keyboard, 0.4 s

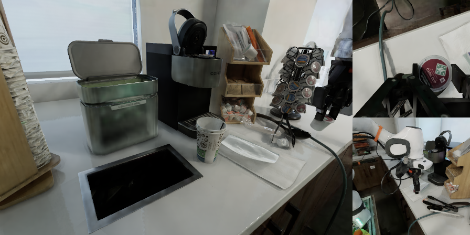R 466 192 474, 0 100 -1, -97 0 -24, 49. Camera 340, 2 41 91, 100 -5 0

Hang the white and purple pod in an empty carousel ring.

> d45 r58 w60 i12 e1 j3 x41
